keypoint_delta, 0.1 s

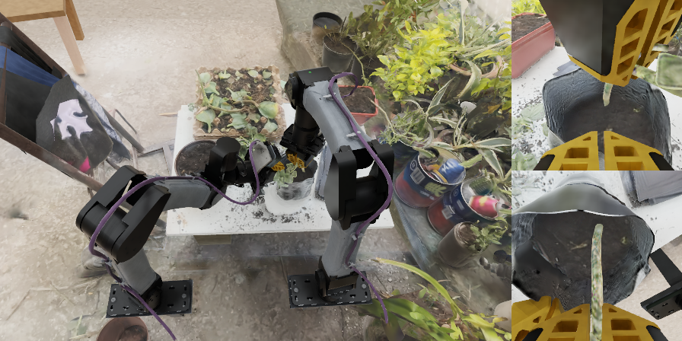R 120 689 410, -1 98 -20, 81 -11 -57, 3. L 72 719 409, 90 30 30, 32 -1 -95, 0. Camera 850, 1 87 49, 100 -1 0

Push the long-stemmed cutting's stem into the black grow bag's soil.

R499500500493499495486501501 L499503500500503500500504500
